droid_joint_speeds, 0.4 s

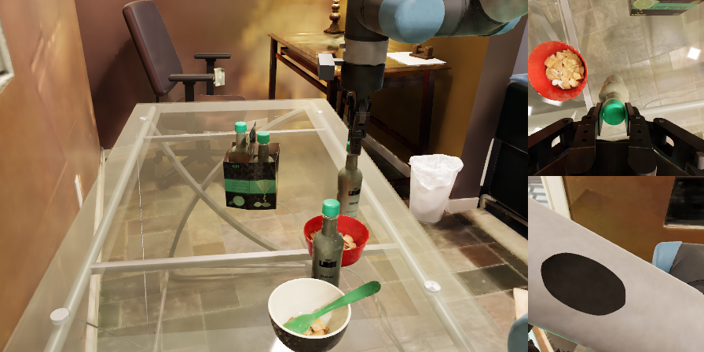R joints -235 -79 105 -117 -90 -72, 422 -359 177, 1 -1 -100, 30 -95 1, 24. Camera 295 433 497, 33 -83 -45, -93 -37 0

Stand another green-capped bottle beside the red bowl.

[0.00, 0.01, -0.01, 0.01, -0.01, 0.00, 0.49]
